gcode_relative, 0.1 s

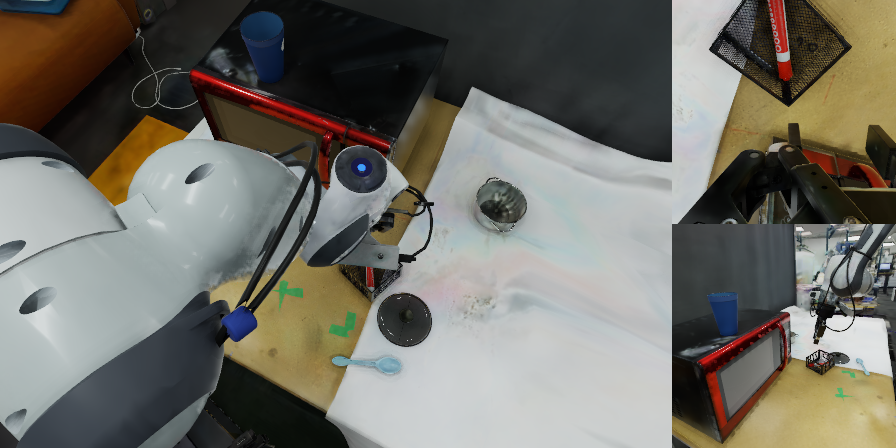R 627 -24 170, 20 14 -97, -54 84 1, 53. Camera 288 -253 966, 36 30 -89, 64 -77 0

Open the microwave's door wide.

G91 G1 X1.8 Y14.0 Z5.9 A0.1 B0.0 C-1.8 S52.4
